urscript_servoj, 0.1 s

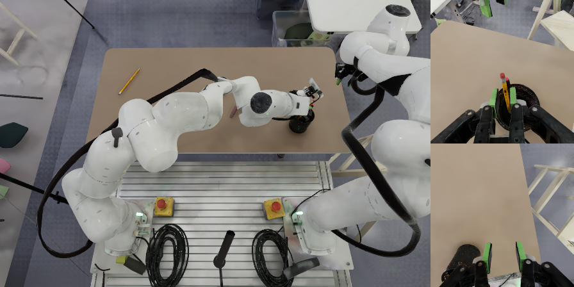R joints 22 -7 -34 -124 -4 119 5, 503 -524 169, 0 0 -100, -23 -97 0, 35. L joints -52 39 -8 -89 30 177 -22, 409 -364 138, 36 -68 -64, -89 -46 0, 15. Camera -146 5 1041, 40 1 -92, 0 -100 -1
servoj([0.3875, -0.1278, -0.6010, -2.1682, -0.0668, 2.0704, 0.0863]) # right
rq_move(143) # right
servoj([-0.9096, 0.6771, -0.1417, -1.5505, 0.5188, 3.0880, -0.3848]) # left
rq_move(206) # left

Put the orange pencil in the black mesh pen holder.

servoj([0.4321, -0.0898, -0.5449, -2.1516, -0.0421, 2.0524, 0.1494]) # right
rq_move(144) # right
servoj([-0.9065, 0.6671, -0.1424, -1.5634, 0.5198, 3.0892, -0.3865]) # left
rq_move(167) # left
